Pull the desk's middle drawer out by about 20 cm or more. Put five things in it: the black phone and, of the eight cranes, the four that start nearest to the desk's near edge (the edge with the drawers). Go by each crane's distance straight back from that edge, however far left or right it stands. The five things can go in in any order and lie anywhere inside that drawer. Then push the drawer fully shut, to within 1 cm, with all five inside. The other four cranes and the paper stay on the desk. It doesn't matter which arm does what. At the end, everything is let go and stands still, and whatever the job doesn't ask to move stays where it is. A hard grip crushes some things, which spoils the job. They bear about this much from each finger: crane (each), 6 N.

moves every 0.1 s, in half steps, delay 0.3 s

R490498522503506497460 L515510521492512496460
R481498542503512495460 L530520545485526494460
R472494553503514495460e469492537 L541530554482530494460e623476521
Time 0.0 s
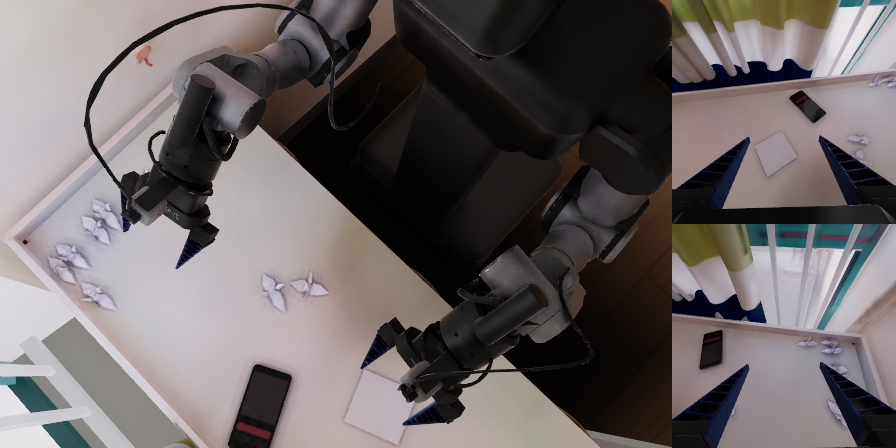C577 R422761299455559432417500555104e487752387 L515764244434558452439497579103e600758313

R474500556506514495460e462490545 L540530553481530493460e626462516
R476506555507514496462 L539534556481530490468
R483510548505516493479 L538532554482530491484
R480514554505518493494 L538534551484530493500
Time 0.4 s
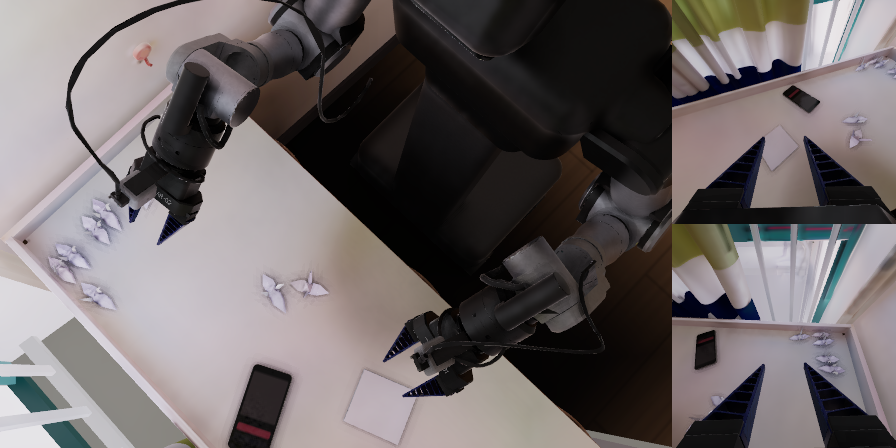C577 R418761307453562438422502562049e485751391 L520767252428554457454508588051e616755317

R481518552505516493500e485494531 L539536549484530493500
R485524550506518492500e484494534 L539540549482530491500
R489528543508516494500 L539542549482528491500
R494530534506516495500 L537544547484528493500
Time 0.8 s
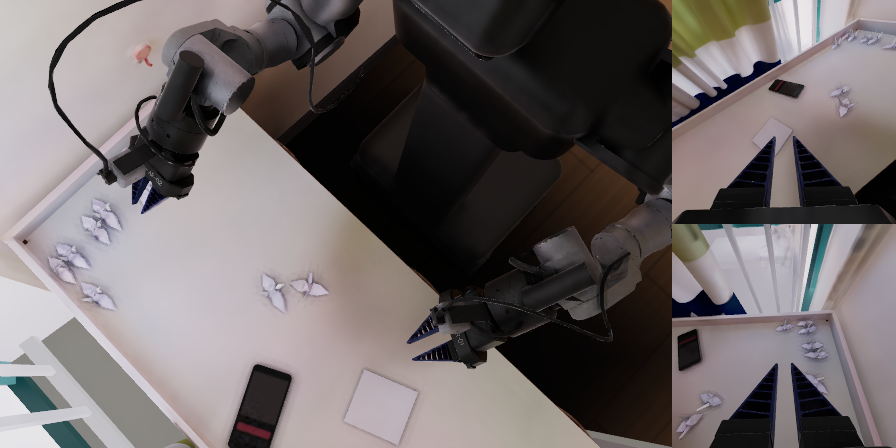C577 R415763318449567446429503571021e483751395 L528773263422552467476524594027e635745322

R494534534506518495500 L539546546485530492500
R500538528506516492500 L540550544484530490500
R502540527506516492500e500500516 L539552546484528493500
R501526517503510495500e494496518 L527538532492516494500
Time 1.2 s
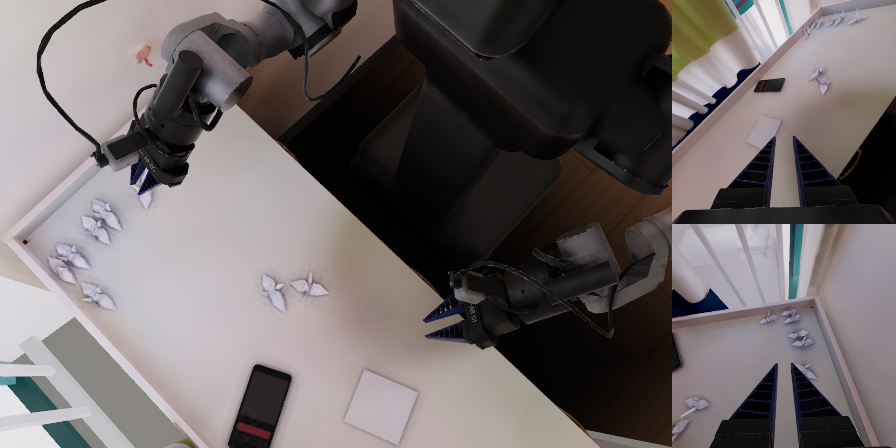C577 R412768327445571456439503579021e482750399 L535780272418552477498538592027e648733321

R500526516503508497500 L527540529492516494500e512460453
R501532517503512497500 L530546535486522496500e509454440
R504534515503510495500 L533548535490520495500
R505534512503510495500 L530548532492518494500
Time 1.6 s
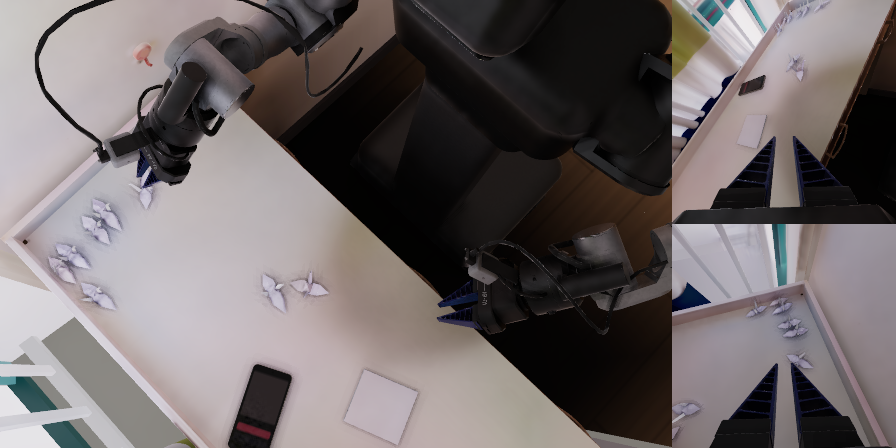C577 R412775331444575463447503585021e482751401 L541788280417554485515547587027e655722314

R504538515503512495500e501500507 L530552532486522493500
R508536512503510495500e498498510 L527548529488520495500
R505536512505510496500 L528550526488520495500
R506538510505510496500 L528552526488520495500
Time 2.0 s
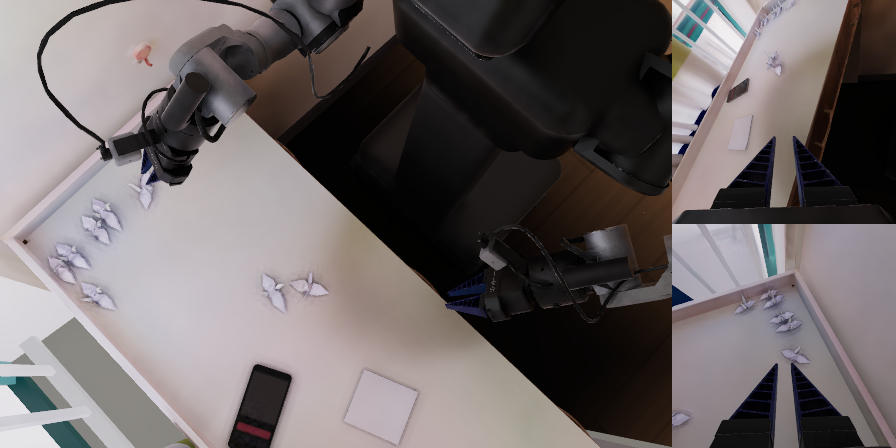C577 R412781334444577469455503589021e484752401 L547798286417555493529554579027e655715305

R508538509505510496500 L528550524490518495500
R505522506503506497500 L516530513495510497500
R505518503500504497500e492496509 L513524510495510497500e497510505
R504518505500506497500e491496511 L512526511493510498500e498512507
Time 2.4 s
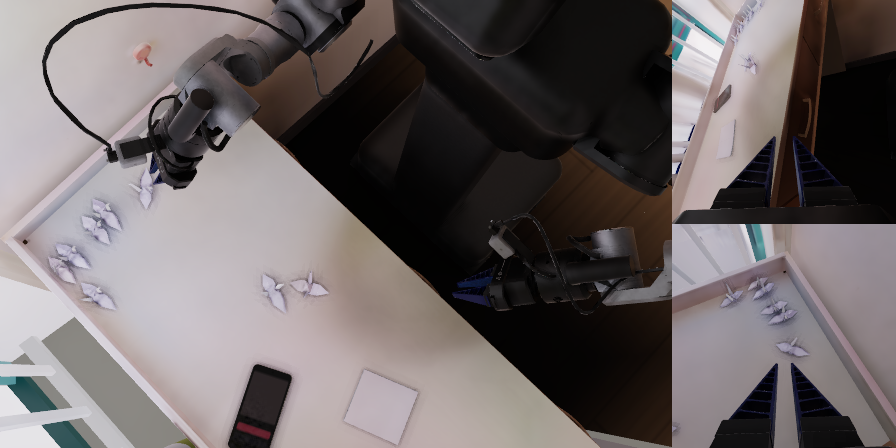C577 R413788337444579476462501593021e485752402 L552807292418557500542560568027e654716300

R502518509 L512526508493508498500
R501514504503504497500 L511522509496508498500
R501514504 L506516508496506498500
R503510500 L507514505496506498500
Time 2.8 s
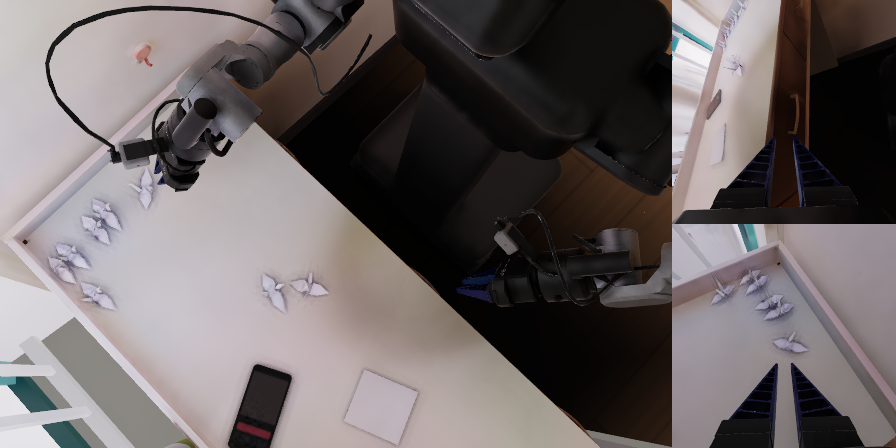C577 R414792338444580479466501594021e485752402 L555813294419559503548562562027e653718300

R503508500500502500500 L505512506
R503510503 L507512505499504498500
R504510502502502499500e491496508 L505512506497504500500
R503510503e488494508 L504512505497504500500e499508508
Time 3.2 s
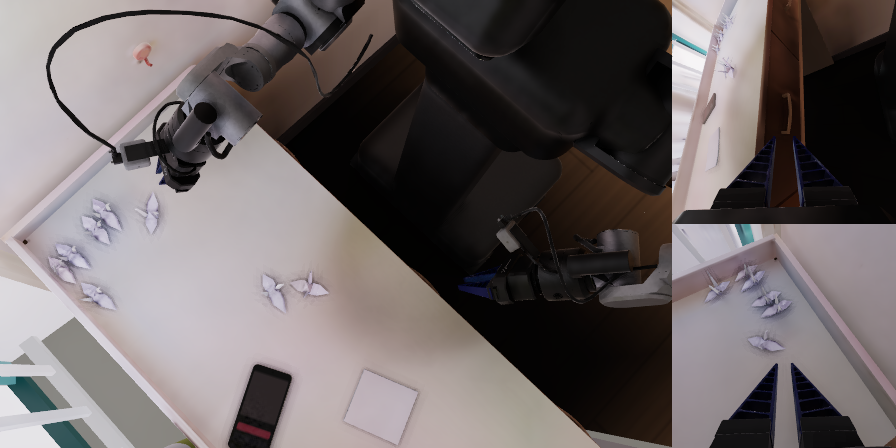C577 R414794339445581481468501595021e485752402 L557816296420560505551563559027e652719299

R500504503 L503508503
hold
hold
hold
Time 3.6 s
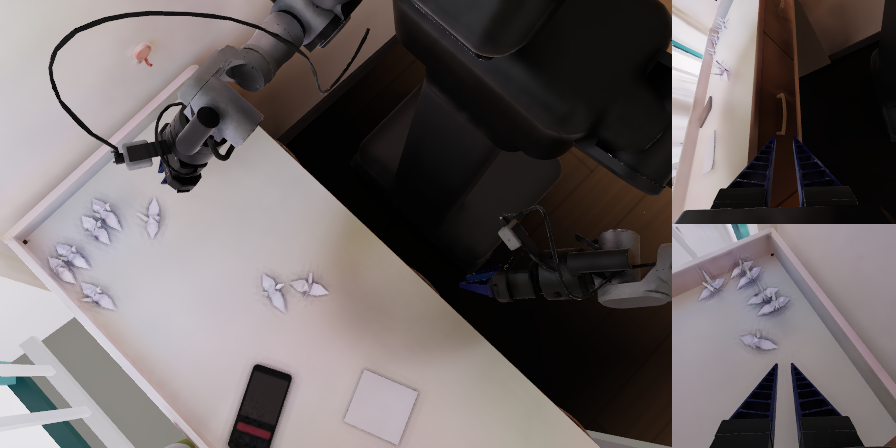C577 R415796339445581482469500595021e484752403 L558818297420560506553564556027e651720300

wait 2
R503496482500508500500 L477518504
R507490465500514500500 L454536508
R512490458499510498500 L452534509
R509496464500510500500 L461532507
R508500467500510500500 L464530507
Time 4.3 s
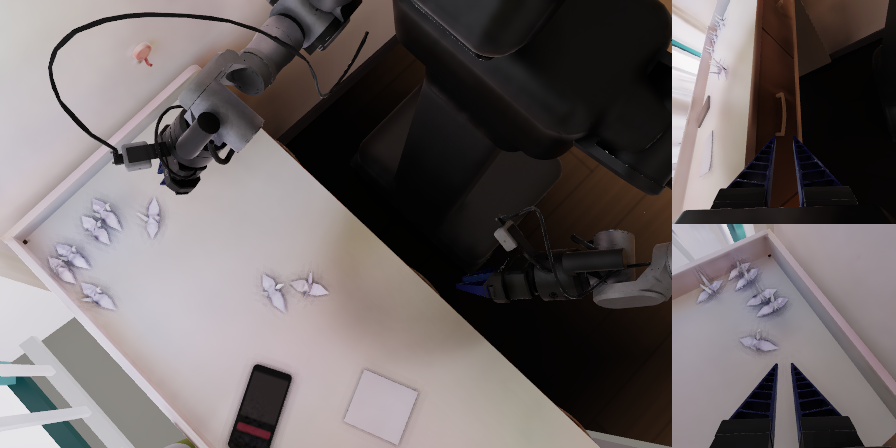C577 R415795338444581485473500596021e484751400 L555821297420560506552564556027e650723300

R511500467500508500500e484488472 L468524506
R507500478502506499500e480488483 L477518504
R503502482503504500500 L481516503
R503504482500506500500 L484514503
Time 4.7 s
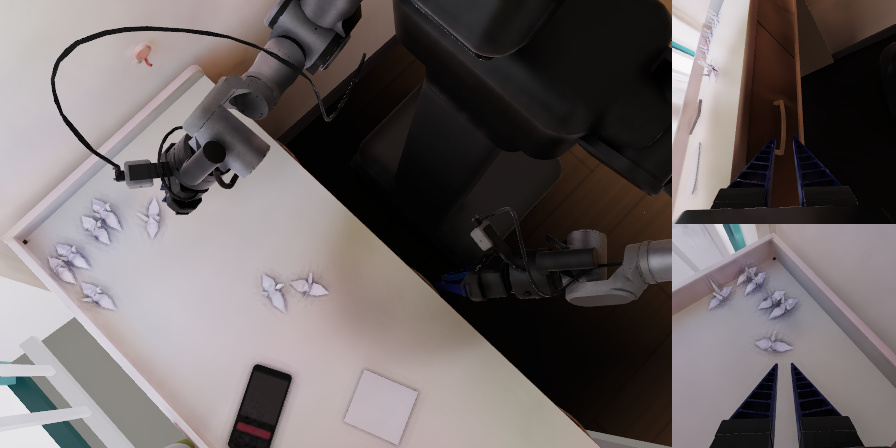C577 R417794330443581488481501598021e484751392 L547827298420560506552564556027e644731301

R506506482 L487510503
R504504483500504500500 L490508503
R504502486e484490490 L490508503
R504502486500502500500e481488493 L491508502
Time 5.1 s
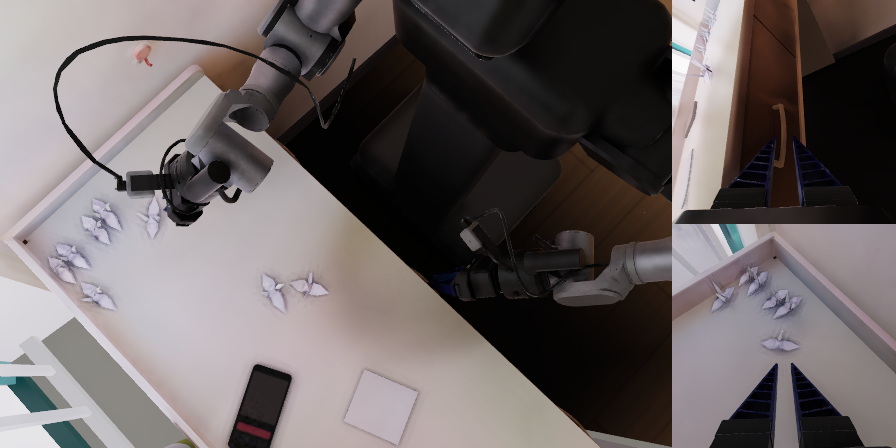C577 R418795326442581491485500599021e482749388 L543830298420560506552564556027e641735301

R498502491503504500500 L491508502
R502502487 L491508502
R504500492 L494506502
L497502503
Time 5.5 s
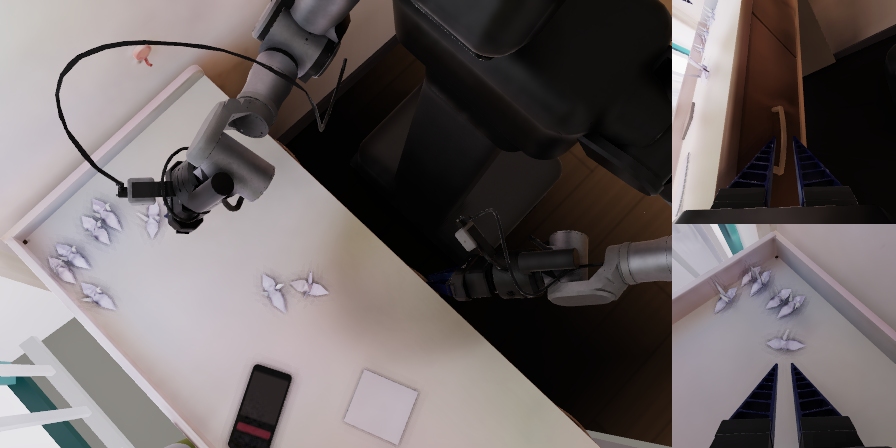C577 R418795324442581492487500599021e480748386 L541831299420560506552564556027e640737301

hold
hold
hold
hold
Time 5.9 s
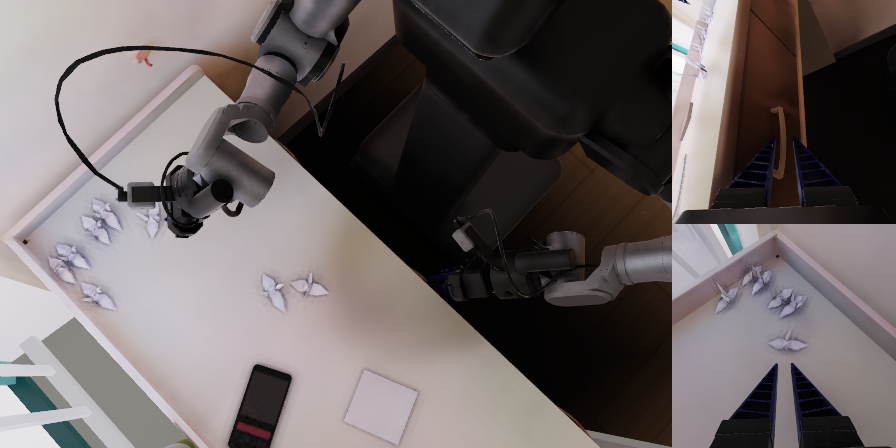C577 R418795322442581493488500599021e480747384 L540832299420560506552564556027e639738301

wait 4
R488514502 L500500500500500500473
R479526502 L500500500500500500473
R477528507 L500500500500500500487
R484516506 L503502500499500498493
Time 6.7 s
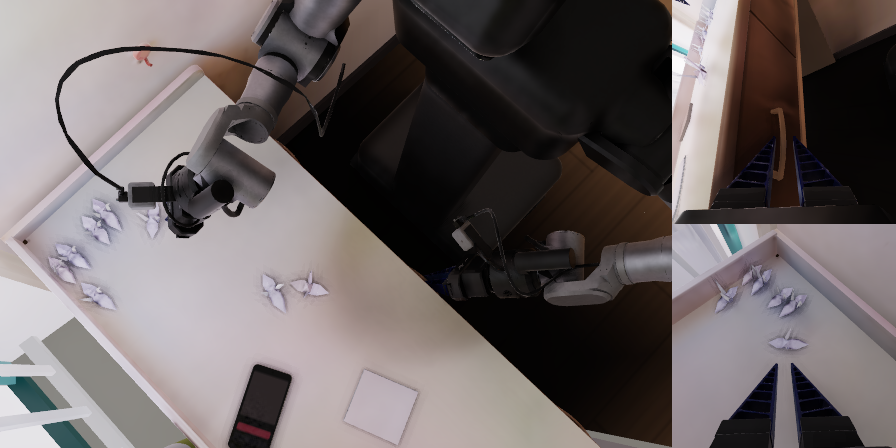C577 R418796322442581493488500599021e480747384 L540832299420560506553564556020e639738301

R487512503 L503502500499500498493
R484512500e482492507 L503502500500500500493
R486512502e481490508
R487508500
